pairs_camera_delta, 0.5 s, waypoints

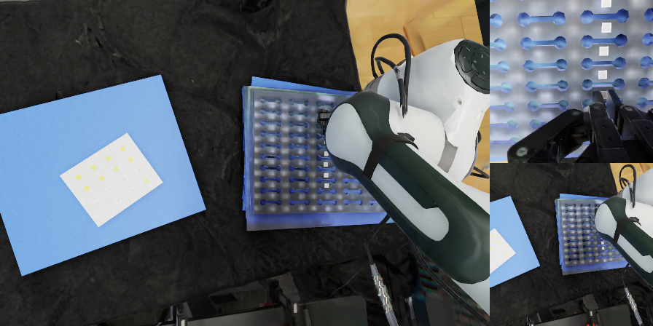R 172 -70 735, -26 9 96, -97 -3 -26, 6. Camera 720, 26 -8 -96

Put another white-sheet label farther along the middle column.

position x=-1 y=+2 z=+0 rotation rx=+0.2 ry=-0.3 rz=-0.1 grip=+10
